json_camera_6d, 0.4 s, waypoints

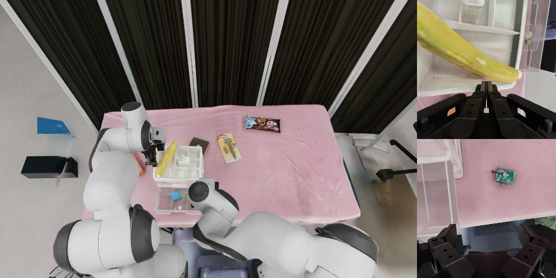R 7 300 1100, 12 40 91, 99 3 -14, 85. L -241 107 1120, 9 68 73, 2 73 -68, 2. Camera 1244, -2 -53 -85
{"right": {"position": [0.007, 0.300, 1.100], "rotation": [0.088, -0.914, 0.395, 0.989, 0.033, -0.143], "gripper": 0.085}, "left": {"position": [-0.241, 0.107, 1.120], "rotation": [0.996, -0.074, -0.054, 0.018, 0.731, -0.682], "gripper": 0.002}}

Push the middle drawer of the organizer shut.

{"right": {"position": [-0.058, 0.339, 1.114], "rotation": [0.026, -0.902, 0.430, 0.999, 0.003, -0.053], "gripper": 0.085}, "left": {"position": [-0.239, 0.114, 1.122], "rotation": [0.995, -0.075, -0.060, 0.012, 0.716, -0.698], "gripper": 0.000}}
